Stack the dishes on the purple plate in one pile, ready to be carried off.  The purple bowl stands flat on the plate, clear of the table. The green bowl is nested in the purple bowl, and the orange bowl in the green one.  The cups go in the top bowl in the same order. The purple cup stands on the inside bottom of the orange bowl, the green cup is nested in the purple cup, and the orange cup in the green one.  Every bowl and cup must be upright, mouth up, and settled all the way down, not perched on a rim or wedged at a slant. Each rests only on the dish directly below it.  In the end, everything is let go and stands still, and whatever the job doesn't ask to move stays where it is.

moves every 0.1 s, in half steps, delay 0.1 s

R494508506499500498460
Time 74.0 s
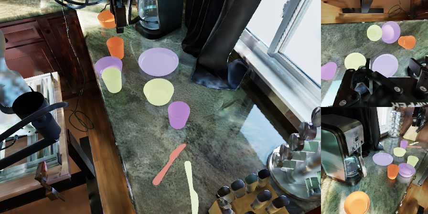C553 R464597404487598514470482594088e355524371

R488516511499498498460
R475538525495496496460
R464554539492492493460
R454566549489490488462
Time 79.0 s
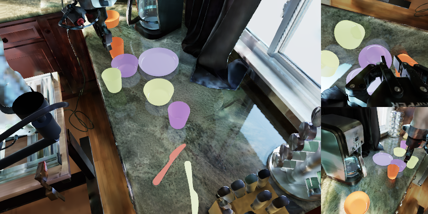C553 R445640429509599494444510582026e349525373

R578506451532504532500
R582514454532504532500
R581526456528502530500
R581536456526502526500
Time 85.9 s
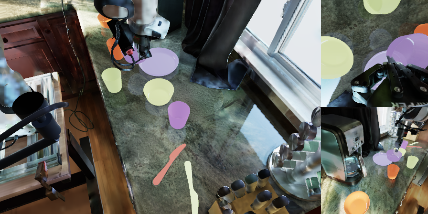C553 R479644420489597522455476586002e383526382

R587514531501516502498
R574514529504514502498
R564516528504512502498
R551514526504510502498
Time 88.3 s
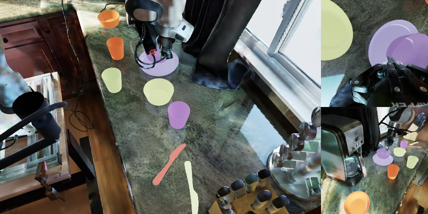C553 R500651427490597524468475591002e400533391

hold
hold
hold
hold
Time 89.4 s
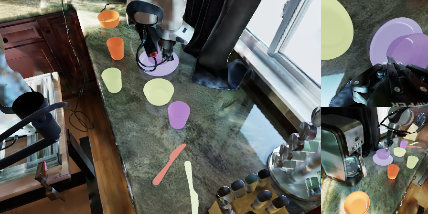C553 R501654427491597524467475591002e402534392

R496520498
R496514498
R495514498
R495516498
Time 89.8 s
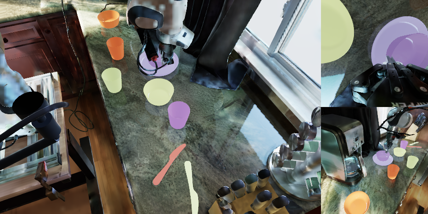C553 R501658427491597523467475591002e404535393

R495518498
R495514498
R495510498
R495504498
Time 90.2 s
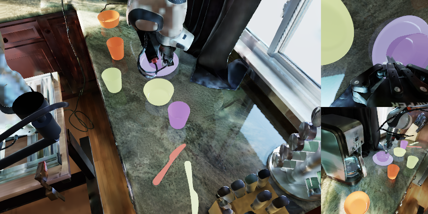C553 R501660427491597523467475591002e405536393

R495500498
R495500498
R495500498
R495500498
R495498498
R495498498
R495496498
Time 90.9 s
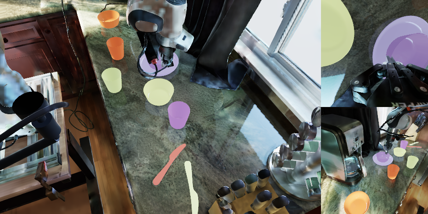C553 R501661427491597523467475591002e405536393

R496496500
R497496499
R497496499
R497496499
R497496499
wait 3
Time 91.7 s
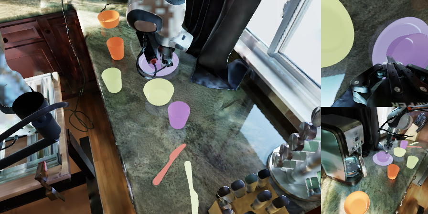C553 R500660427491597524467475591002e405536393

hold
hold
R503500501500500500524
R503500501500500500524
R503500501500500500521
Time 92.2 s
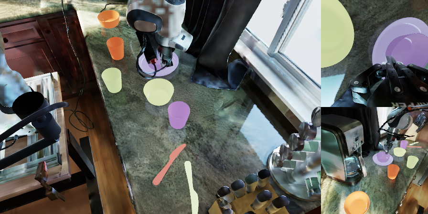C553 R500660427491597524467475591010e404536393

R503500501500500500512
R503488501
R503478501
R500452491
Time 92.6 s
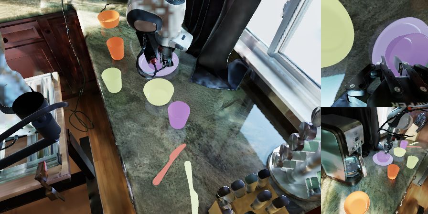C553 R500660427492597524467475591026e404535392

R496428481498502501500
R490428453498508504500
R484436427496514505500
R477456403495522507500
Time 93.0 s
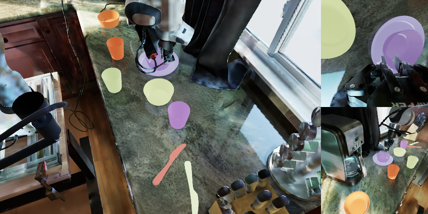C553 R502651425494596526468474591026e401533390

R472474394495526507500
R467486392495528507500
R466492395495530507500
R468494399495532507500
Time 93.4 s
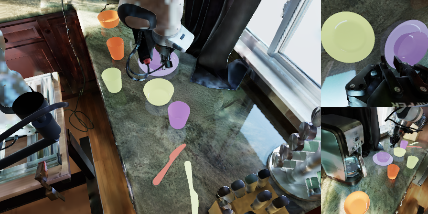C553 R501647410497596527479473594026e396530385

R471494399494534506500
R475496399496534505500
R477498398495536503500
R479502402495532503500
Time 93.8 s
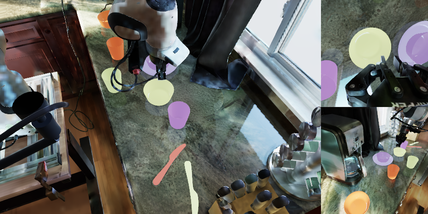C553 R498646396499596527494473596026e392528381

R480504412495528503500
R483504429495524503500
R488506442494518501500
R490506453494516501500
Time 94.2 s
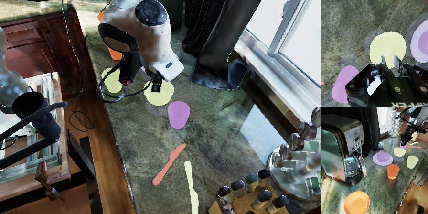C553 R496647383502596527506473596026e389527378

R491506459495512503500
R491504468495510503500
R493506472497508502500
R495508475497508502500
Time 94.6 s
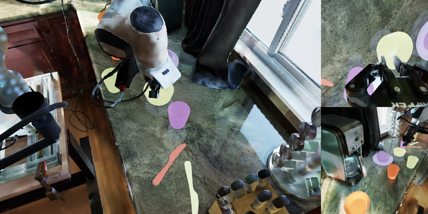C553 R495648378503596526511473596026e389527377

R495512475497506502500
R496512477497506502500
R498514476497506502500
R499514478497506502500
